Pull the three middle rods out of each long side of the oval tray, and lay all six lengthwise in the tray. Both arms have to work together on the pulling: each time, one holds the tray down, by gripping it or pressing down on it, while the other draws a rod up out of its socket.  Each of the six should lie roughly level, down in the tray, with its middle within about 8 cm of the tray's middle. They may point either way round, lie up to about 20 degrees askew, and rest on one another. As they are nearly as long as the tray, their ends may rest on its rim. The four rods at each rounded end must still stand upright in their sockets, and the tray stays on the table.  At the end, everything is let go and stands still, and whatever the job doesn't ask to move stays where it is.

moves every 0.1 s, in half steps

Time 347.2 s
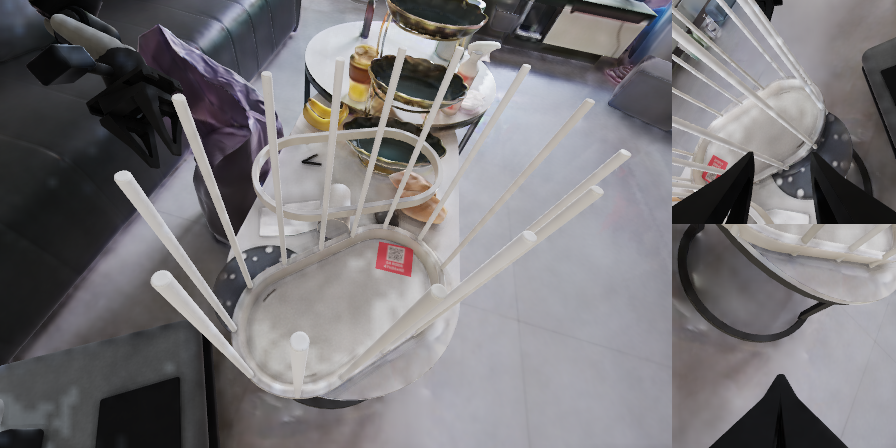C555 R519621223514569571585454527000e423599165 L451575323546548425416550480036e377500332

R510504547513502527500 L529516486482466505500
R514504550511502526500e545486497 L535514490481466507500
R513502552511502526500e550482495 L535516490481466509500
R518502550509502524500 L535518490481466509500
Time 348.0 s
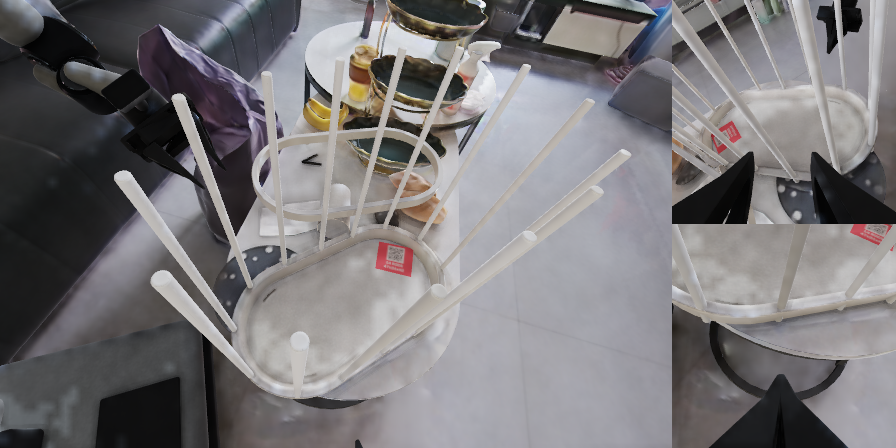C555 R523624245490558581596485522000e441595172 L466579320574536443433531433036e377501332

R524498558509500526500 L540516494475470513500
R525498554507502523500 L535514494477472512500
R514496555508500521500 L531510495481478509500
R509494545507500517500e535482521 L524506497485482508500
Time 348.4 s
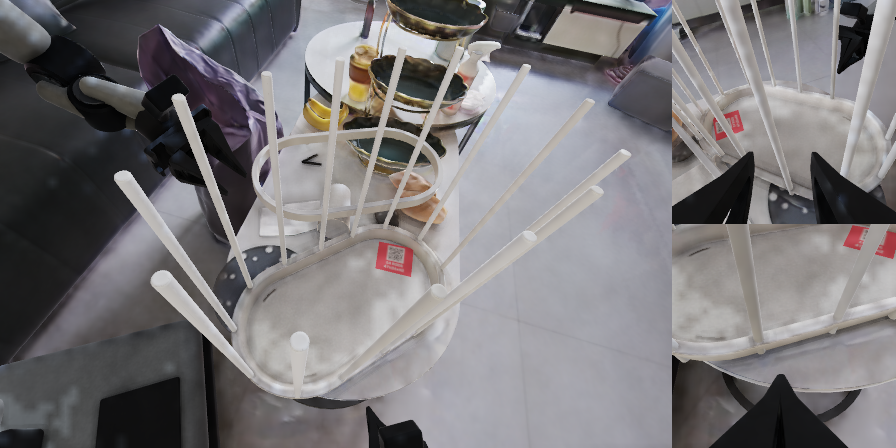C555 R527625256481551584598501521000e451592178 L474582320581534453446513417036e377503333

R505496525503500509500e527482502 L513508498492490506500
R507498519502500507500 L511504497492492504500
R512502516501502511500 L513502498492490504500
R506502521503502511500 L514502496492490504500
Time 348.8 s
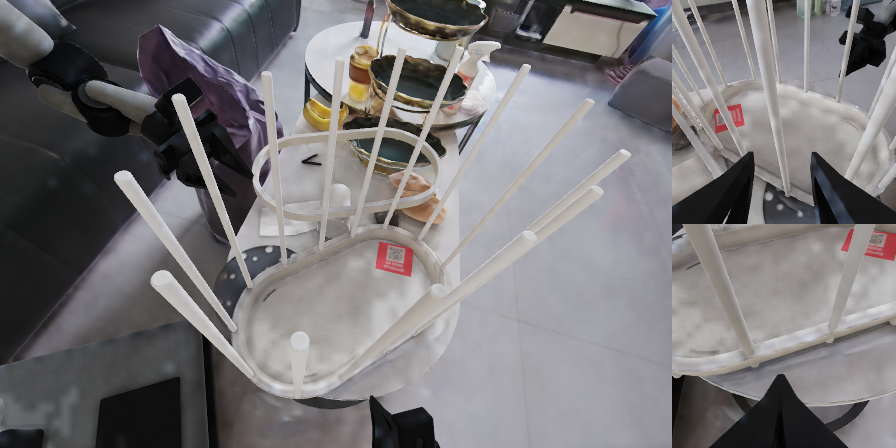C555 R529626259479550584598506521000e455590180 L476582320583535457452507413036e377504334

R500496525504500508500 L512502495493492502500
R500496519502500507500e518486503 L511502499493492502500
R501500517501500509500e521482500 L509502497493494502500
R506500514500500506500 L509502497495494503500
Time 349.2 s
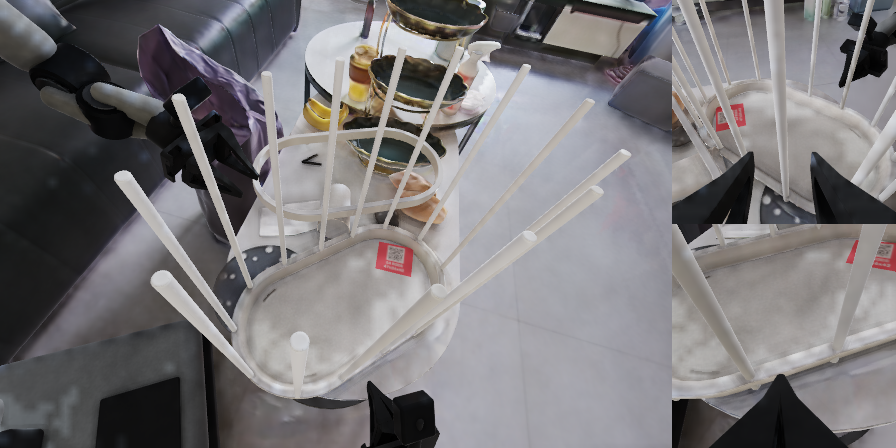C555 R528625263475547585597511522000e457588181 L478583321585534459456503410036e377505334

R510500509500502506500 L509502497495494503500
R503500511 L508502496495496503500
R499498510 L503502497
R498500506 L499502496e492508500
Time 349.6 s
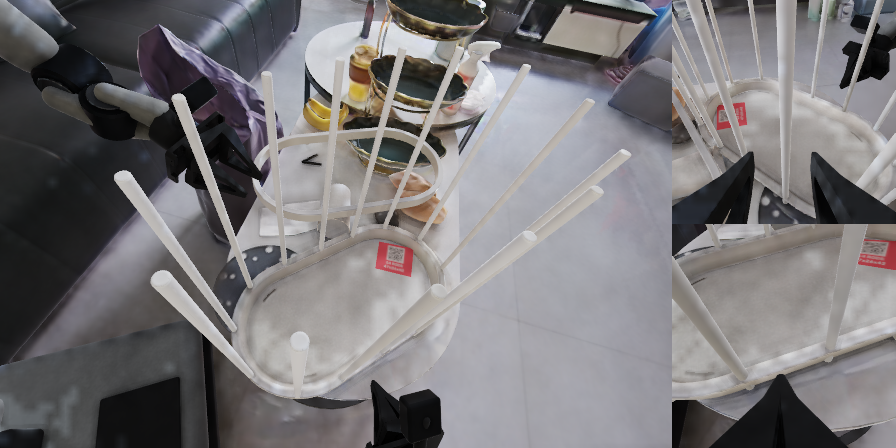C555 R529625263475547585597512522000e458587182 L480582321585534460458501409036e377505334

R499500504 L500502494e492508500
R498500506
R498500506 L501502496
R499500504 L496508499
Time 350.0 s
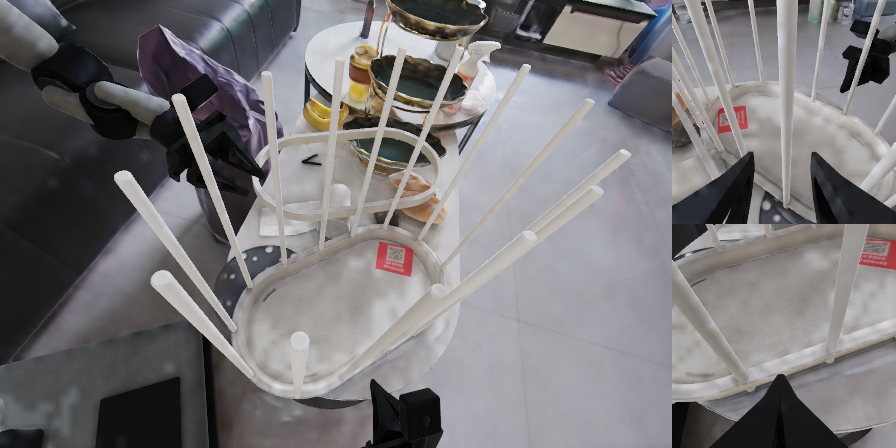C555 R529625264475546585597513522000e459587182 L480581321585534461458501409036e377506334

L496506499
hold
hold
hold
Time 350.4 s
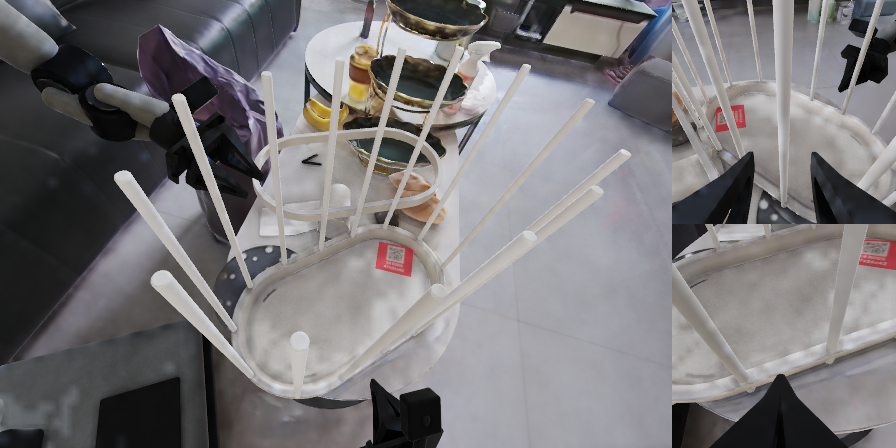C555 R529625264475546585597513521000e459587183 L480582320585534460458500409036e377506334

hold
hold
hold
R499506516 L508504496
R498512533502504501500 L516508490
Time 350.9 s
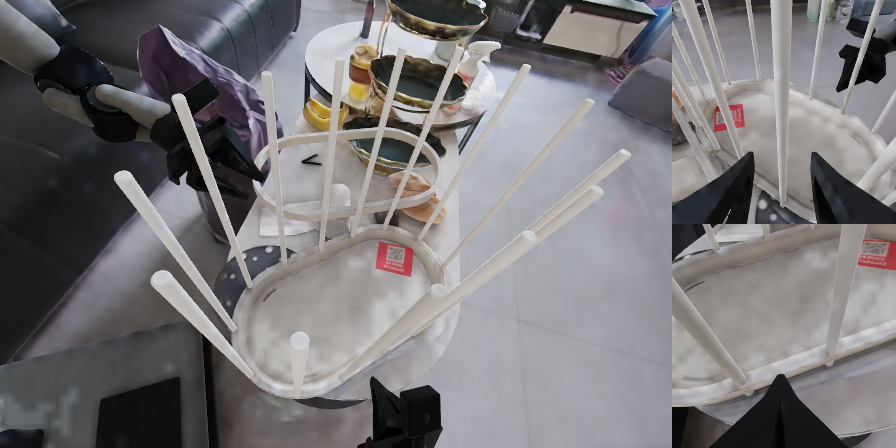C555 R529626266475545586597513521000e459587184 L480583319585534460457500410036e377507335

R494516540 L523508486
R493518536 L527508487
R497516518 L517506493
R496512511 L516510495
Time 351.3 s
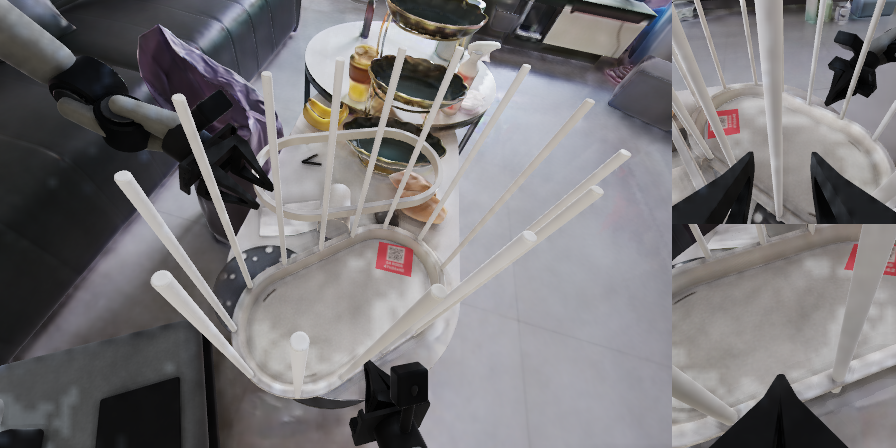C555 R528628272476544586597514520000e459588188 L485584317585534459457500410036e378511337

R500514506 L520512496
R498512506 L516508495
R499512504 L513508493
R501510503 L513508498
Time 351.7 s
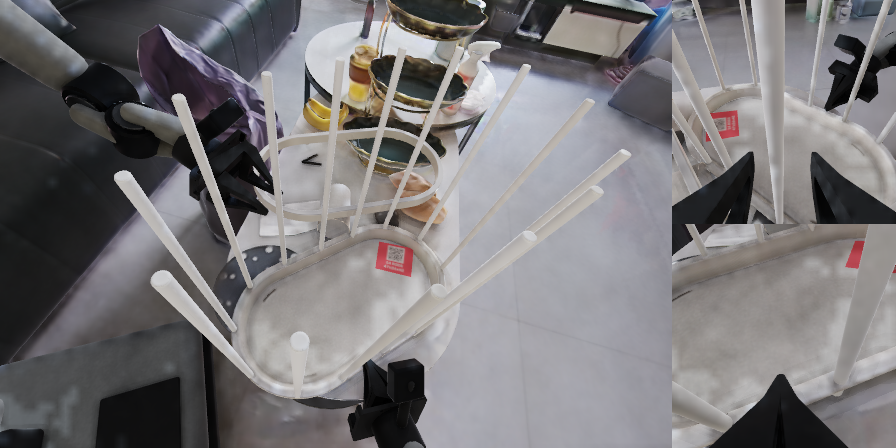C555 R527630273476544586597514520000e459588189 L488585315585534459457500410036e380514338

R502512501 L511508497
R503510499 L509508499
R503510499 L508508500
R503512499 L508504500
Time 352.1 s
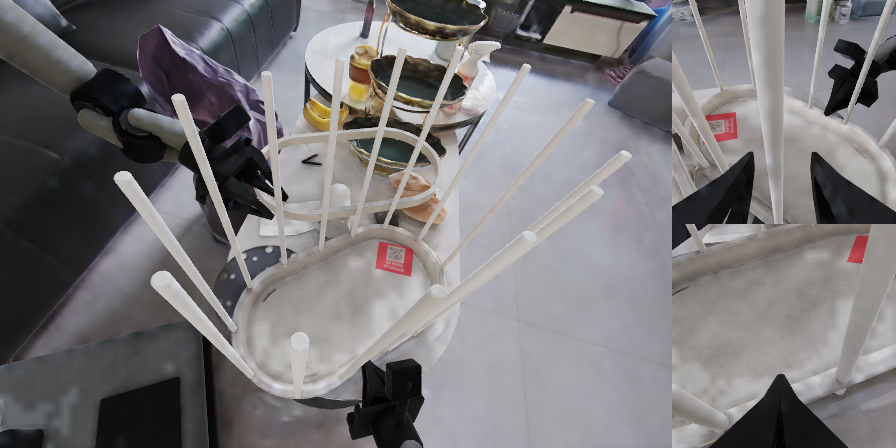C555 R527632273476544586597515520000e459588189 L489586314585534459457500410036e381516339

R500514500 L506504500
R500514500 L504504501
R501510498 L501504503
R501510496 L501502504
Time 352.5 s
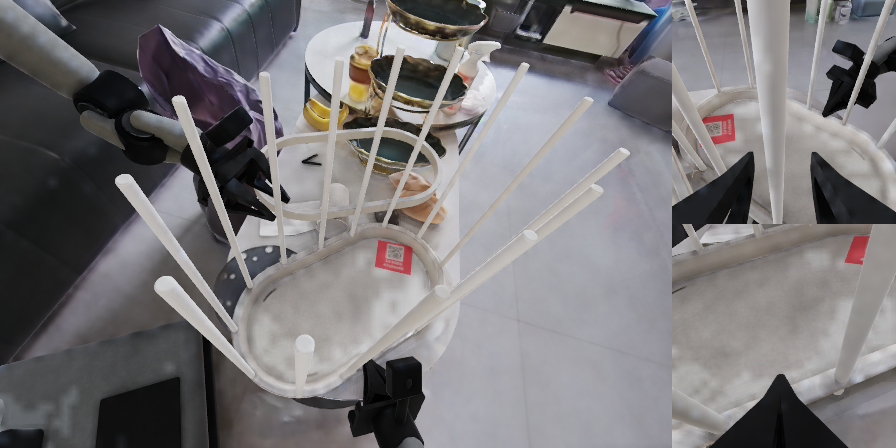C555 R528632274476544586597513520000e459588190 L490586314585534459457500410036e381517339

R499510496 L501502504
R499510496 L501502504
R499510496
R499508496
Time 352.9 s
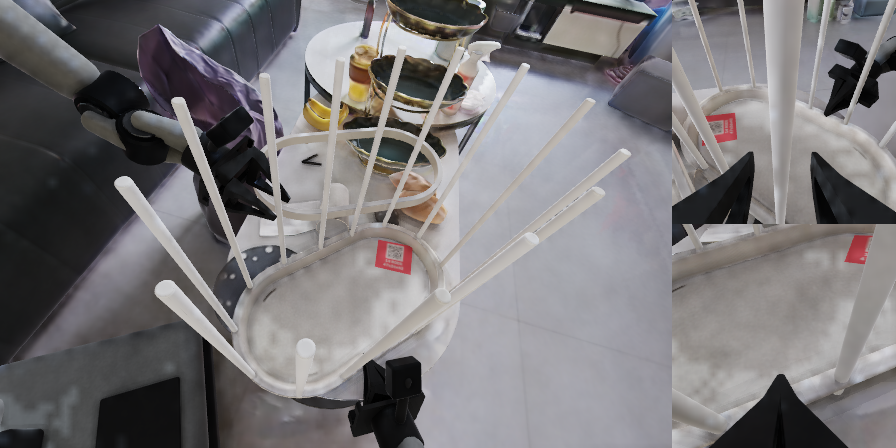C555 R528632274476545586597513520000e459588190 L490587314585534460457500410036e381517339

R499508496
R499506496
R499506497
R499506497
R499504497
R499504497
R499504497
R499504497
R499504497
R499504497
R499504497
R499504497
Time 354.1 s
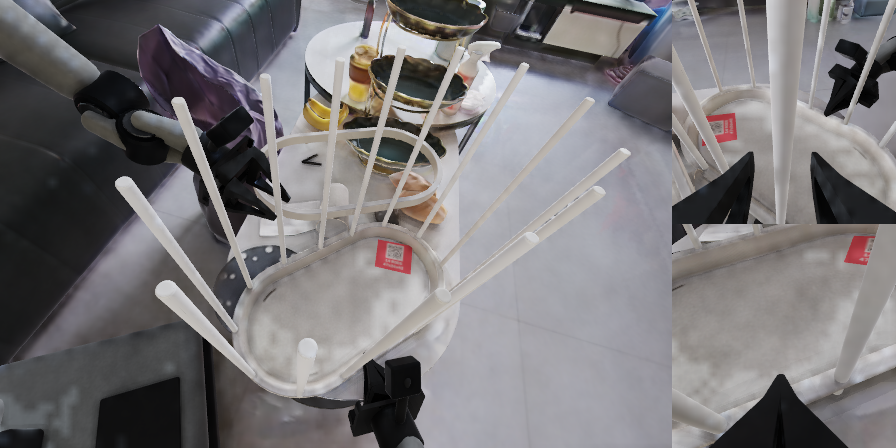C555 R528632274476545586597512520000e459588190 L490587315585534460457500410036e381517339

L500498500503500499472
R498502499 L502498501504500499472
L502498501504502499486
hold
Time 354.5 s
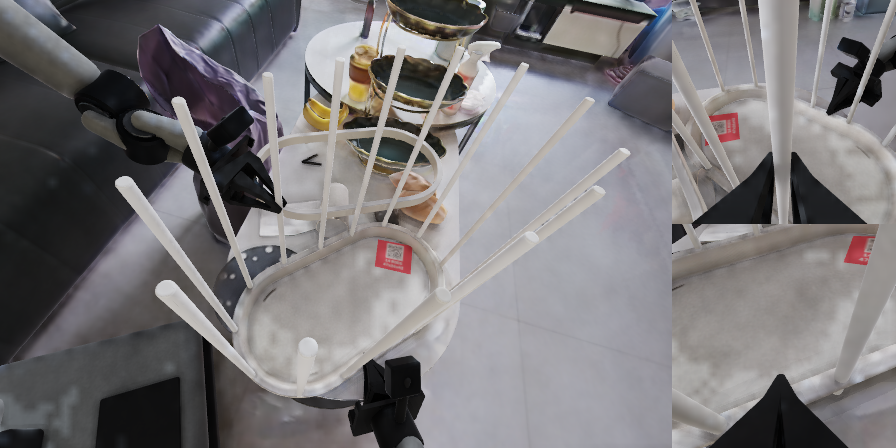C555 R528632274477545586597512520000e459588190 L490587315585535461458501409010e381517339

L502496494
L503494490504500499500
L509492492503500503500
L515490498500500506500
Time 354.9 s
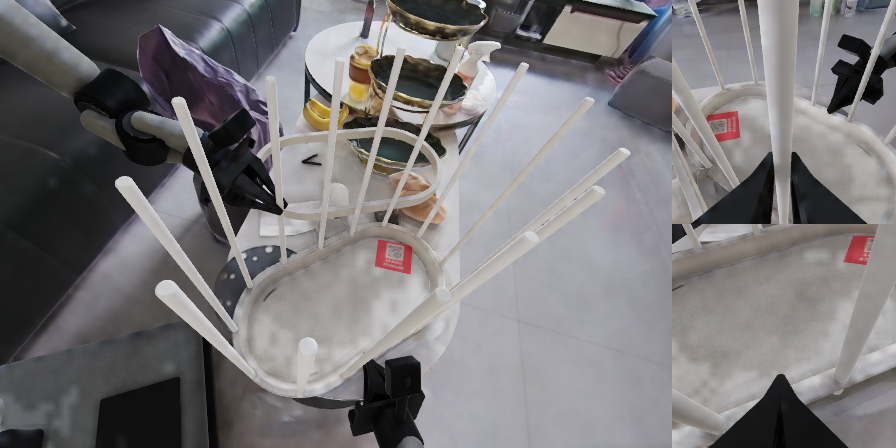C555 R528632274477545586597512520000e459588190 L491587314585537462458502409010e381517339

L506486494503502499500
L494482486507502492500
R497502501 L500482492503502497500
L515480500497502503500
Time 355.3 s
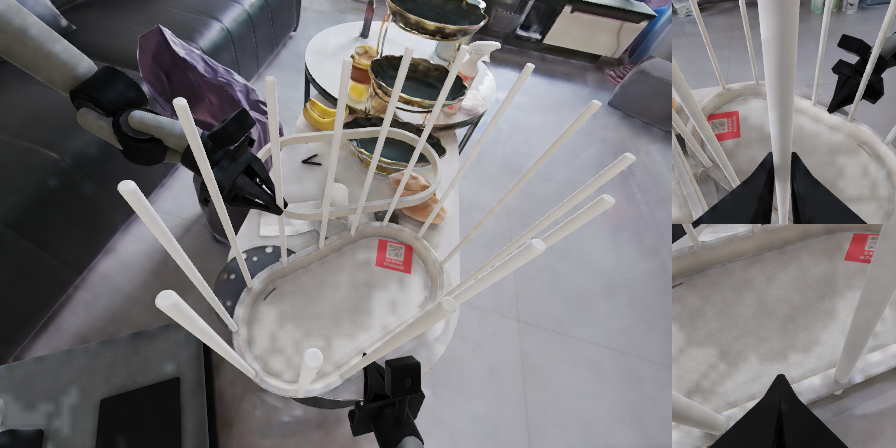C555 R528632274477545586597512520000e459588190 L491586314584538462458503409010e381516339

L509480499500502500500
L499480489504502493500
L493482487505502491500
L497484491502502492500
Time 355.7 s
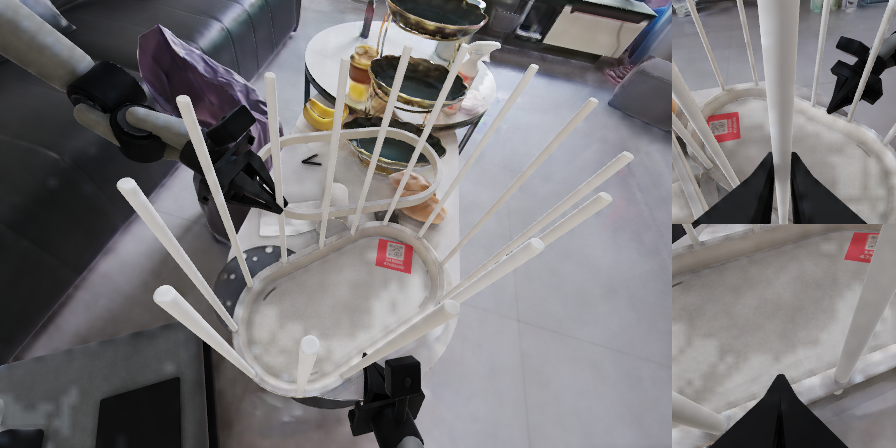C555 R528632274477545586597512520000e459588190 L491585313584538462458505410010e381515339

L504486495499500497500
L509486499497500501500
L513484500497502503500
L515482498
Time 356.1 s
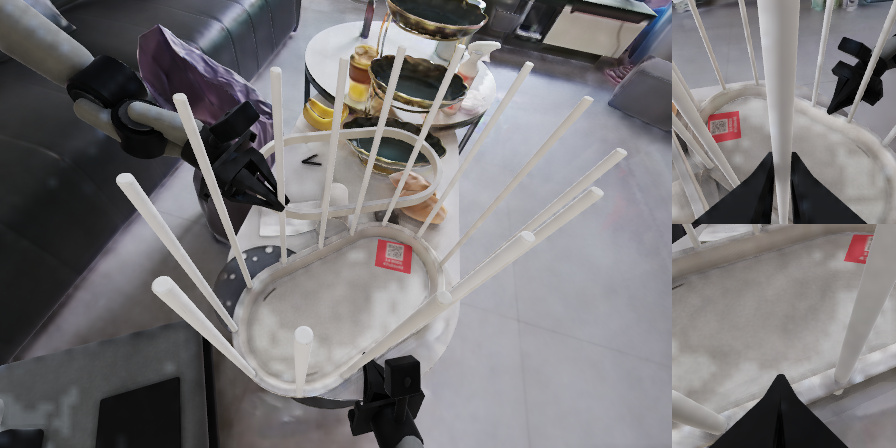C555 R528632275477545586597512520000e459588190 L491584314584539463458503409010e380514338

L511484497
L508486496
L506486495
L506486495
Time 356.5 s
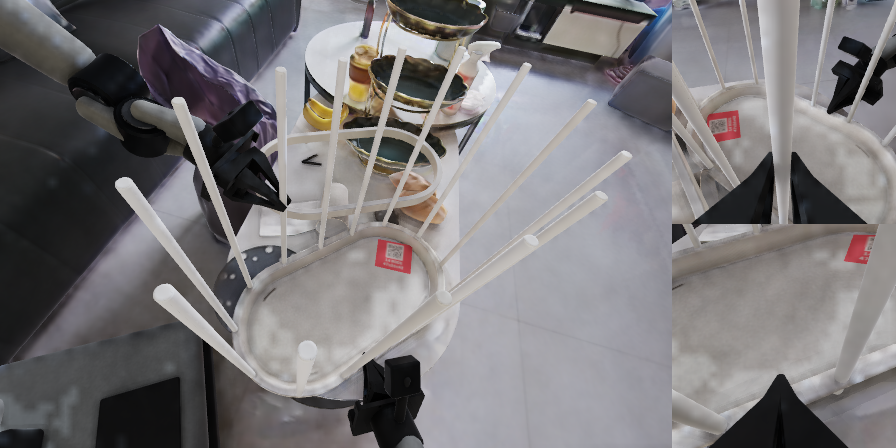C555 R528632275477545586597512520000e459588190 L492584314583540462458502409010e381515339

L506486495
L506488495
L505490497
L503492499
